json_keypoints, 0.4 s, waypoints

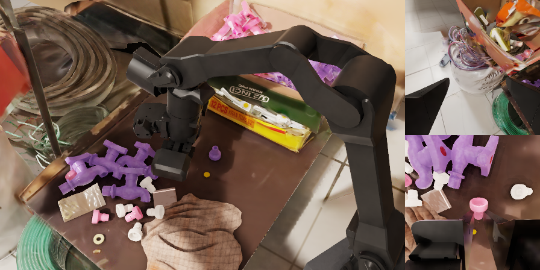R 354 -149 40, 5 7 -100, 72 -69 -1, 10. L 352 308 298, 78 -1 -63, 0 -100 1, 86. Camera -49 43 655, 54 -32 -78, -51 -86 0
{"right": {"points": [347.8, -157.3, 159.3, 342.8, -138.2, 40.0, 364.7, -159.0, 39.6]}, "left": {"points": [258.8, 309.5, 372.8, 352.2, 255.3, 298.3, 352.4, 361.1, 296.8]}}

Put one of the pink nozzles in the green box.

{"right": {"points": [347.4, -158.1, 165.8, 344.8, -140.8, 46.5, 362.7, -157.8, 46.1]}}
